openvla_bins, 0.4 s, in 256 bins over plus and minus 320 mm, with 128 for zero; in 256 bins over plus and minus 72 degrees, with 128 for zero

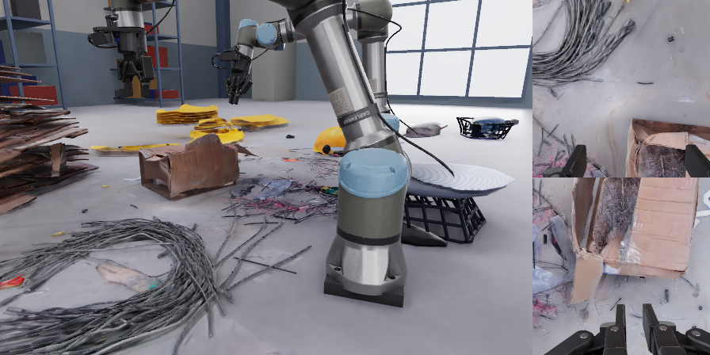R -129 -304 1429, -21 98 -5, -82 -15 55, 19. L -356 -222 995, 1 96 26, -73 -17 66, 87. Camera 377, 0 -96 -26

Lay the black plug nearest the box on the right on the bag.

108 158 145 128 128 128 55 128 128 128 128 128 128 255
